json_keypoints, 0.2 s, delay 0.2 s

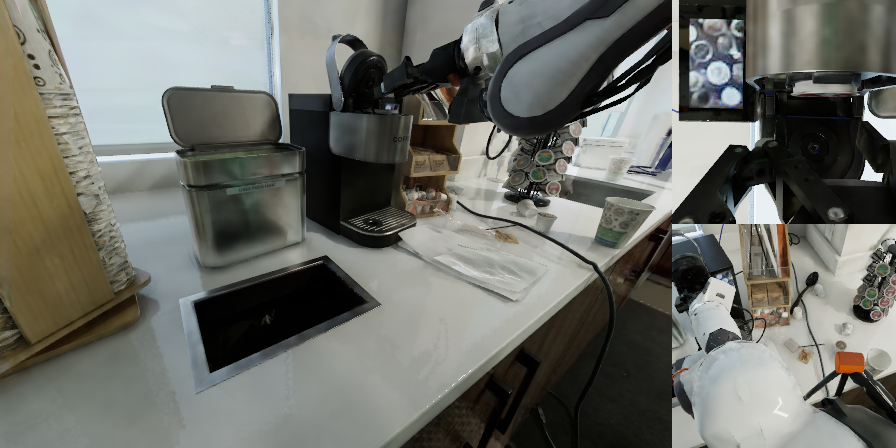R 705 69 332, 94 11 -32, -12 99 0, 60. Camera 265 495 316, 74 -52 -42, -56 -83 4
{"arm": {"points": [592.0, 55.5, 370.7, 709.4, 28.9, 332.0, 700.1, 108.2, 331.8]}}

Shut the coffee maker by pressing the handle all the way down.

{"arm": {"points": [595.2, 62.5, 471.9, 688.2, 26.4, 394.0, 684.8, 106.8, 394.3]}}
